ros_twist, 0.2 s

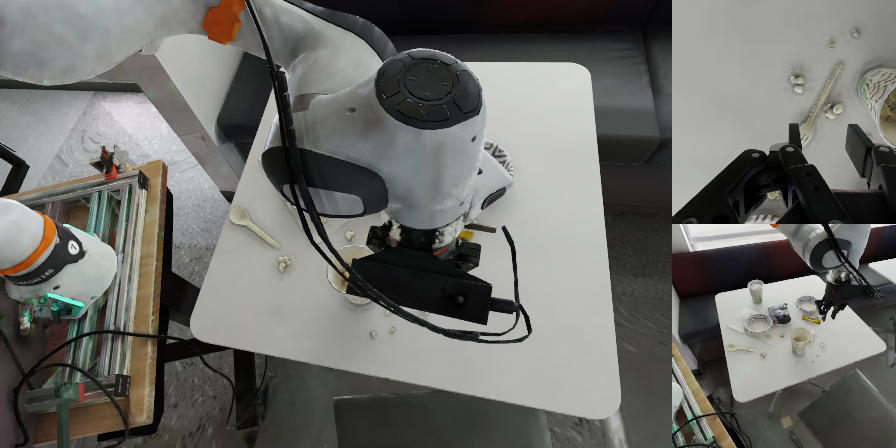R 644 -179 193, 1 -1 -100, -91 41 -1, 39. Camera 587 -370 733, -8 47 -88, 97 -14 -17

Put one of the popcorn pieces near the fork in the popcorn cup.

twist: {linear: {x: 0.002, y: -0.002, z: -0.230}, angular: {x: 0.00, y: 0.00, z: 0.00}}
gripper: {position: 0.039}
